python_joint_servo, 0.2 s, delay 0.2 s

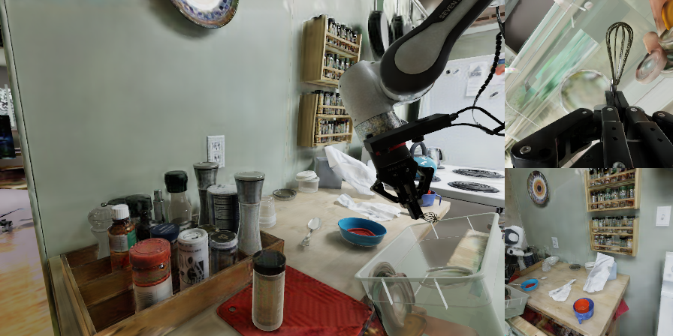R joints 26 -14 9 -157 18 118 72, 189 198 119, -47 -3 -88, 68 63 -38, 6. Camera 54 784 307, 73 -65 -19, -66 -75 1
arm.servo_j([0.456, -0.240, 0.162, -2.741, 0.315, 2.059, 1.263])
arm.gripper.move(0.006)

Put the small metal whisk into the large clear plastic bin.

arm.servo_j([0.481, -0.244, 0.178, -2.776, 0.371, 2.095, 1.262])
arm.gripper.move(0.000)
